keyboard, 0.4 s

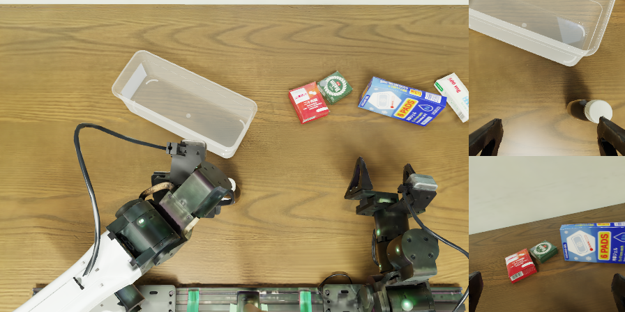R 288 709 216, 5 10 99, 98 21 -7, 95. L -73 715 193, 6 79 61, 100 -1 -8, 68. Camera 893, 1 95 32, 100 -1 0

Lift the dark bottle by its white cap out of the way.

L> d32 f8 s4 k7 e1 j2 x1
